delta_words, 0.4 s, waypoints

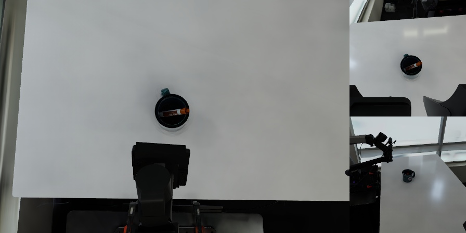R -27 675 19, 3 66 75, 100 2 -7, 67. Camera 915, 1 98 17, 100 -1 0

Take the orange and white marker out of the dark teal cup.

R left 10 down 40 away 50 tipnear 4 cw 28 tipleft 7 close 9
